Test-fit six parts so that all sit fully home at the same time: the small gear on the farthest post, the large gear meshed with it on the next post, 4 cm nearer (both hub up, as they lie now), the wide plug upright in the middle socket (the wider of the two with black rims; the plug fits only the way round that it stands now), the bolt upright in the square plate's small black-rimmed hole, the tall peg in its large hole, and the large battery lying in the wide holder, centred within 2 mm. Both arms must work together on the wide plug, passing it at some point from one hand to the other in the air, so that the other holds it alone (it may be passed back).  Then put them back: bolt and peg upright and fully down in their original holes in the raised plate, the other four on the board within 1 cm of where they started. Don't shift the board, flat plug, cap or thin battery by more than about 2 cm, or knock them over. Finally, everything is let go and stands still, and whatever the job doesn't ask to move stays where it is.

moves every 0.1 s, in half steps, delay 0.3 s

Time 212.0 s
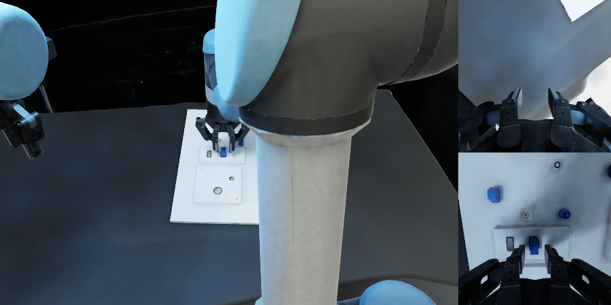C546 R500668416500600500600500497027 L423603355498600500583502444036

hold
hold
hold
hold
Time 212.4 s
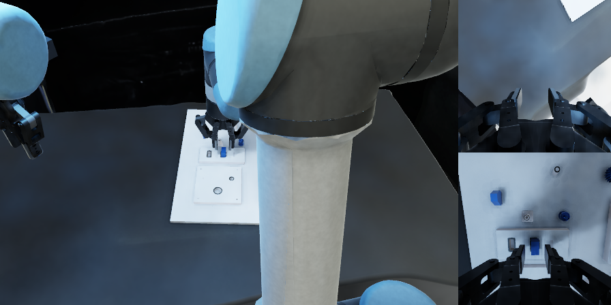C546 R500667417500600501600500497027 L423603355498600500583502444036

R524498500
R582484502
R655470498
R716460488
R739456474
R712464470
R651476472
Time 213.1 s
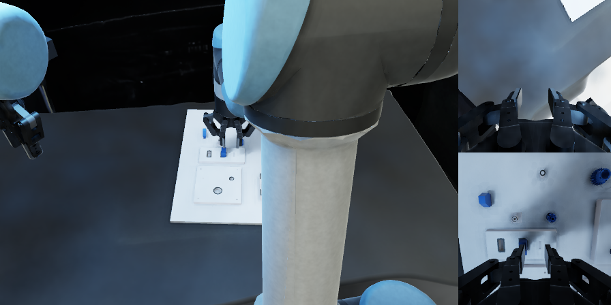C546 R511664417500600501600500497027 L423603355498600500583502444036

R594486479
R549494487
R525498490
R513502493
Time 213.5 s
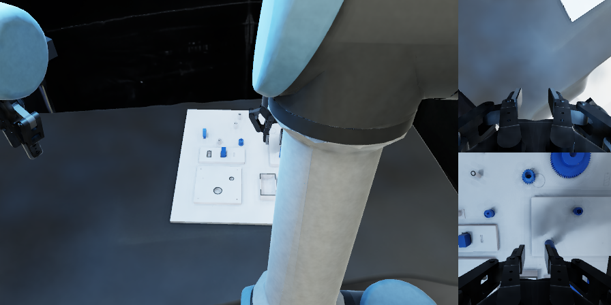C546 R533660415500600501600500497027 L423603355498600500583502444036

R507502495
R504502496
hold
hold
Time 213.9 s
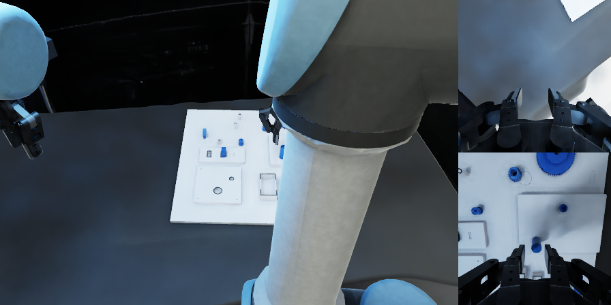C546 R537659414500600501600500497027 L423603355498600500583502444036

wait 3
R498516502
R500542502
R500556500
R500552500
R498538500
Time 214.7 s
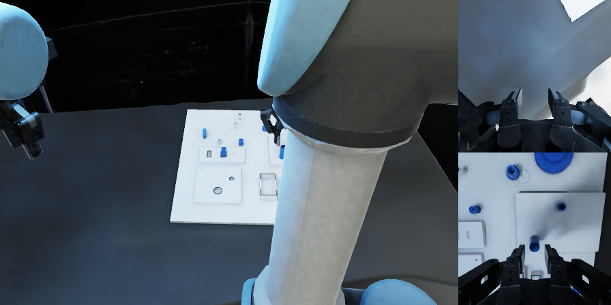C546 R537660413500600501600500497027 L423603355498600500583502444036

R498524500
R498514500
R498510500
R498506498
